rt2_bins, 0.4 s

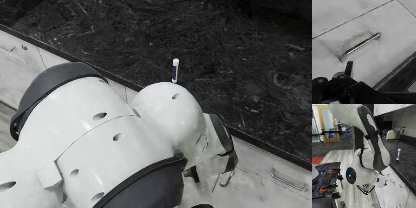R 571 -76 -56, 70 51 -50, -13 78 62, 87. Camera 96 -271 814, 52 28 -81, 47 -88 0

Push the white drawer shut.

1 128 128 128 128 128 128 0
